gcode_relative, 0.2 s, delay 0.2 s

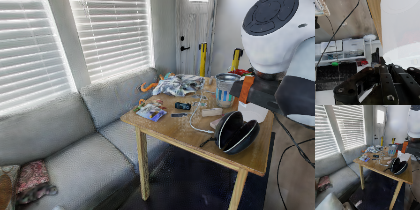R 296 30 138, 9 -80 -59, 99 4 10, 7. Camera 149 598 345, 71 -52 -47, -62 -79 -6

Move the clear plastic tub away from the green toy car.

G91 G1 X0.1 Y-0.4 Z0.0 A0.2 B0.0 C-0.1 S44.2
